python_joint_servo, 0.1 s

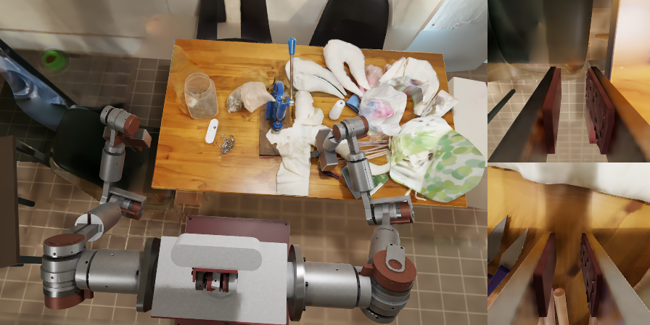R joints 140 -68 -118 -77 39 114 -79, 494 -349 14, 1 0 -100, 98 18 1, 16. L joints -115 -87 105 -108 -11 132 -19, 468 421 92, 0 1 -100, -2 -100 -1, 16. Camera 28 -49 1312, 31 2 -95, 6 -100 0
right.servo_j([2.446, -1.184, -2.061, -1.337, 0.681, 1.983, -1.374])
right.gripper.move(0.016)
left.servo_j([-2.011, -1.525, 1.837, -1.894, -0.196, 2.301, -0.335])
left.gripper.move(0.016)

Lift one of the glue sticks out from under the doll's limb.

right.servo_j([2.448, -1.187, -2.068, -1.329, 0.676, 1.980, -1.375])
